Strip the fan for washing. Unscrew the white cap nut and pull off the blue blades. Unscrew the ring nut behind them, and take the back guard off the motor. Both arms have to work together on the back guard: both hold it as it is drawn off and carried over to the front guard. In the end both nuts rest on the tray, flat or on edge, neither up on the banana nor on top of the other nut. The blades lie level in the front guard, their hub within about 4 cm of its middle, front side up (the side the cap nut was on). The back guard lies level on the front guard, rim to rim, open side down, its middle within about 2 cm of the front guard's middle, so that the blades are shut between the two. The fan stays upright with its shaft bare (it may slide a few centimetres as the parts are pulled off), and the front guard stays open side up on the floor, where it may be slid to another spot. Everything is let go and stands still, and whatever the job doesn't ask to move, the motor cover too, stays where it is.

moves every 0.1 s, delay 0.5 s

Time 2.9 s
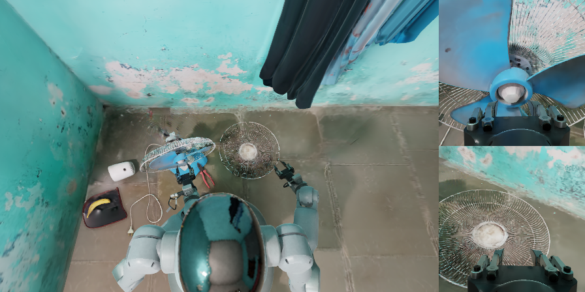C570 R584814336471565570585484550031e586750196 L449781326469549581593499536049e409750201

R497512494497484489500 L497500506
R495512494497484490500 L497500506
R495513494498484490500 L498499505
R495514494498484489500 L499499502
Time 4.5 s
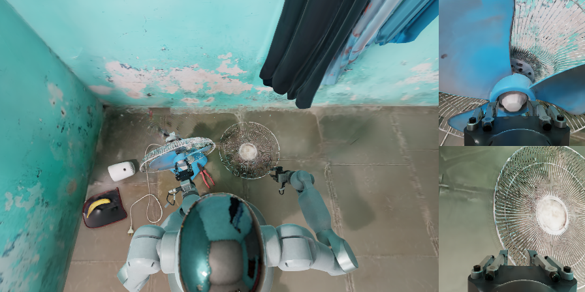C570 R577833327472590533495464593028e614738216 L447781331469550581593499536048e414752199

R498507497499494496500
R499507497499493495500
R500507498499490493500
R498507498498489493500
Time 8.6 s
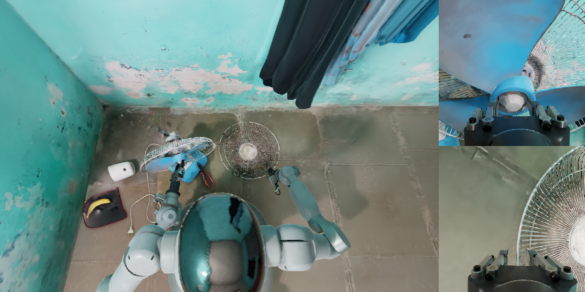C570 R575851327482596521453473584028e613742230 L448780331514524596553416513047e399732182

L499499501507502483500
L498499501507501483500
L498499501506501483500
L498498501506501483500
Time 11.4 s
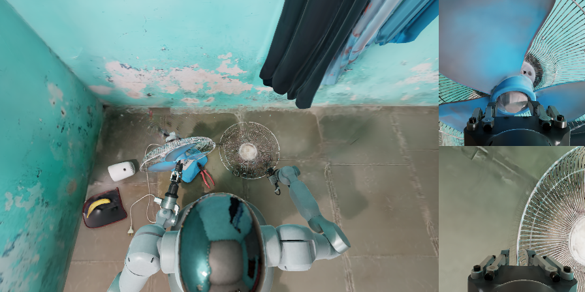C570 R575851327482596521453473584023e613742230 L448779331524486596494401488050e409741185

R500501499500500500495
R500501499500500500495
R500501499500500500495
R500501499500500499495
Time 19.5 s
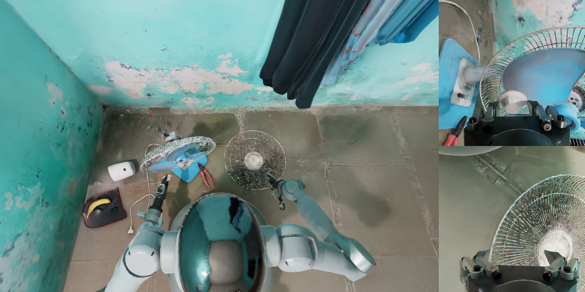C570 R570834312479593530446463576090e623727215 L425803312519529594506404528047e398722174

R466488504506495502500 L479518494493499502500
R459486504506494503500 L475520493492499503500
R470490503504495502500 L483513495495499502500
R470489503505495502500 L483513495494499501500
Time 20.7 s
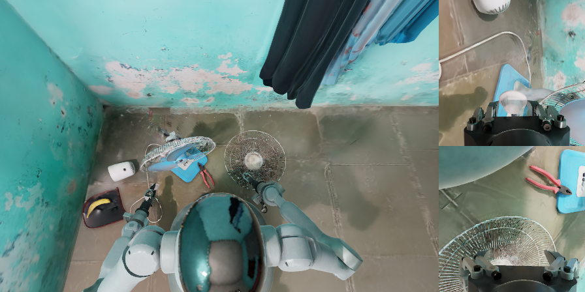C570 R537822316468584545434447553090e617735215 L404823303514556581510417555047e391717177

R466486503506494501500 L477512494492499501500
R459485502506493502500 L471513493492498502500
R470489500504495502500 L481509496495499502500
R471488501505496502500 L480508495494499501500
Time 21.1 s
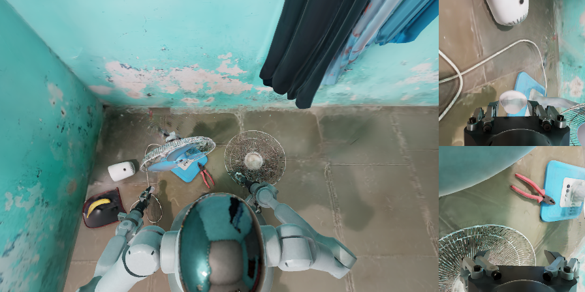C570 R525817317464579549431442544090e614739216 L395830299513565575511424564047e388715179

R466486502506494502500 L476510493492498500500
R460483502506493503500 L469511493492498501500
R472488501504495502500 L479507496495499501500
R471487500505495502500 L478506495494499501500
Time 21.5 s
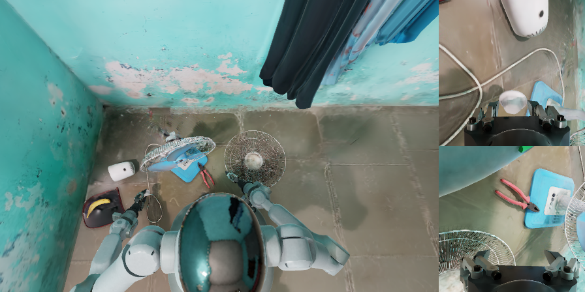C570 R514812319459575552429438534090e610743218 L387835295511573568511431572047e385714181

R466485502506494501500 L476508491492498500500
R461483501506493502500 L469508492492498501500
R472488500504495502500 L479506495494498501500
R473489499504495501500 L478504494494498501500
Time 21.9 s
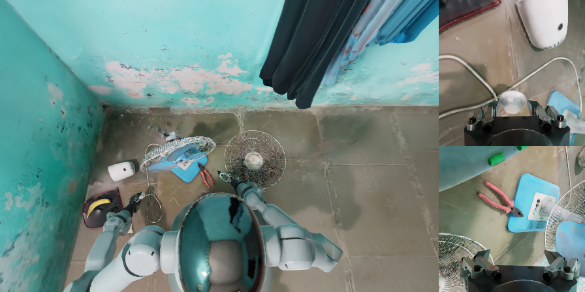C570 R503808320454570555428435523090e606747220 L378840291509580560509440579047e382714184

R468485501506494501500 L475505491492498500500
R462482501507493502500 L468505490491497500500
R472488500505495502500 L477503495495498500500
R473488500504495501500 L477502494494498500500
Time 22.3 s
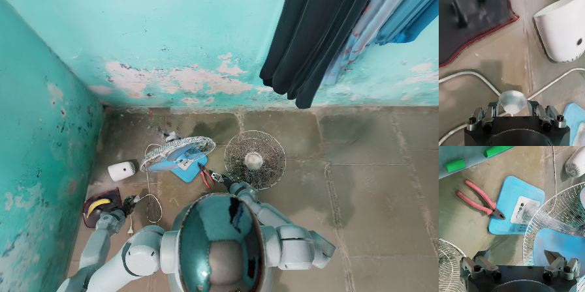C570 R491802320449565557427432512090e602750222 L369843287508586550508449586047e379713188

R468485501506493501500 L475503489491497500500
R463481502507492502500 L469502490491497500500
R474489499504495501500 L479501494495498500500
R474487500505495501500 L477501492494498500500
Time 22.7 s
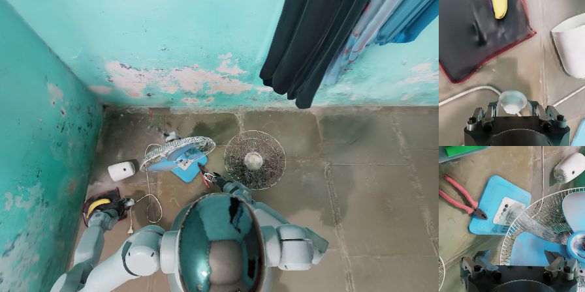C570 R480797321444559558428431501090e597754226 L360846282508591540505459591047e377712192

R469485501506494501500 L477502488492497499500e493498516
R468484502506493501500 L472500491492497500500
R473486501505494501500 L479501491493498499500
R479490503504496501500 L483503494495498499500
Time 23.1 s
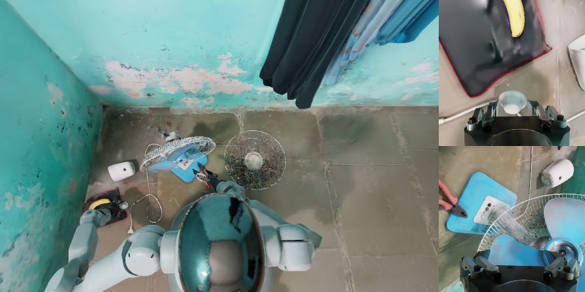C570 R468790322438553558429431488090e592757231 L349847277507595529501470596047e374712197

R482493503503496501500 L487505495496498500500
R485495503503496501500 L490505496497498500500e503510505
R488496502502497500500 L493503498497499500500e504510503
R490497501501498500500 L494503499
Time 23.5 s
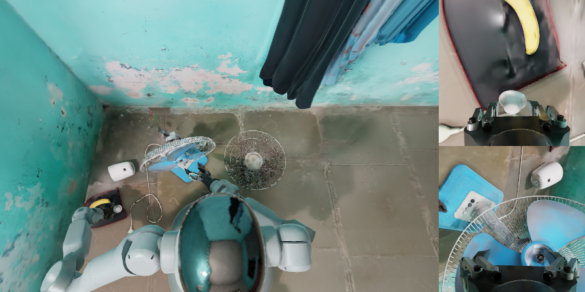C570 R459786323434549557430432478090e588759235 L342848272509598520498481598047e371711201

R490495501502498501500 L495502501499499500500
R491496501 L496503498498498500500
R491497501501498500500 L496503499498499499500
R491496502 L496503499
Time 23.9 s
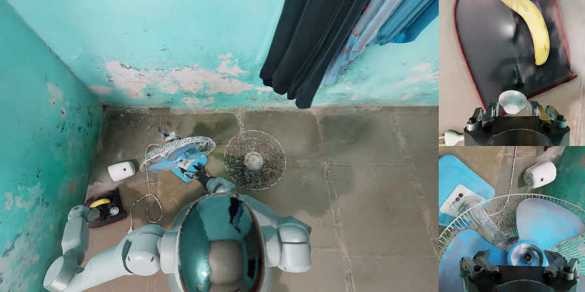C570 R453783324431545556432432471090e585760239 L338850269509599513496487599047e371714205

R494497500 L497501500
R496498498
R497499498 L500500502
R497499498 L500500502
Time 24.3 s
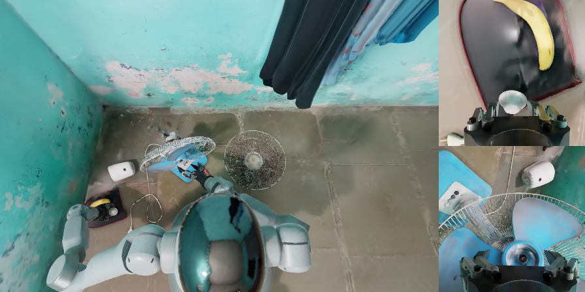C570 R450782325430544556433433468090e583760241 L336851268510599511495490599047e372716206

R497499498 L500500502
R498500499
hold
hold
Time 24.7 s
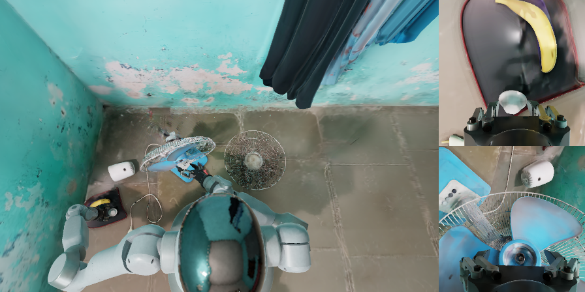C570 R449781326429544556433433468090e582761242 L335851267510599510495491599047e372717207

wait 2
R497499505501500502500 L501505500
R495498510500500503500 L501510500
R496499512500500503500 L501511500
R497498512 L499509500
R498500510500501502500 L499508500
R499498506 L500505499
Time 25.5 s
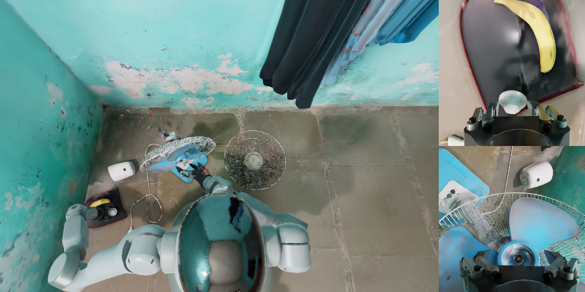C570 R448781326429543555434433467090e582761242 L335852268510599510495490599047e372717208

R499499506e501499507 L500504499
R498498508500500501500e501498510 L499505501
R498499508500500502500 L500506500
R499501506 L500506500
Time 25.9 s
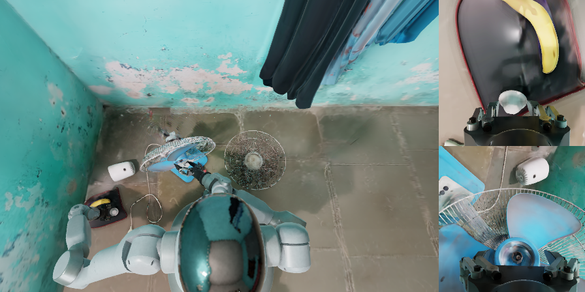C570 R446781329427540555436430467090e580761244 L335855268510599510495490599047e373720209

R500500505 L500504499
R500499503 Le497497503
R501499502 Le497496503
R501499502 L498499500
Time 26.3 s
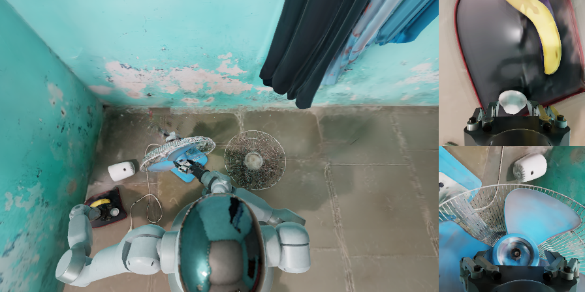C570 R445780332426539555438429467090e580761246 L335858268510599510495490599047e374722211

R501499502 L499499501
R501499502 L498499501
hold
hold
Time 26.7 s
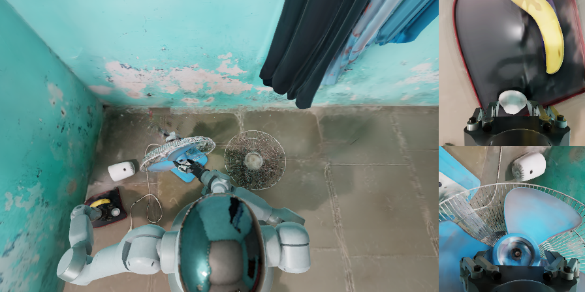C570 R444780332426539555438428467090e579761247 L336859268510599510494490599047e374723211

hold
hold
hold
hold
hold
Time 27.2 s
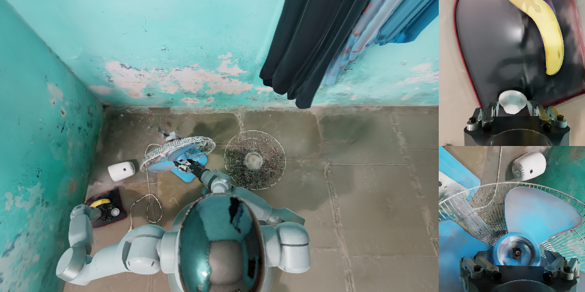C570 R444780333426539555438428467090e579761247 L335859268510599510494490599047e374722212

hold
hold
hold
hold
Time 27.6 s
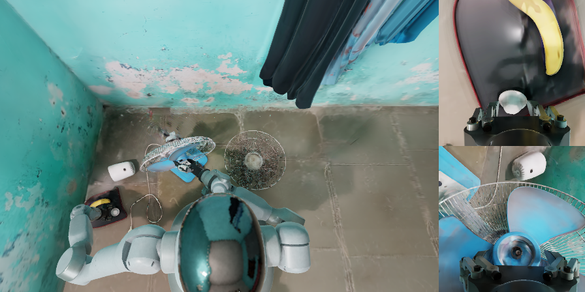C570 R444780333426538555438428467090e579761247 L335859268510599510494490599047e373722212

hold
hold
R501500501500500500460 L500500500499499500517
R502500502500500500460 L500500500499499500517
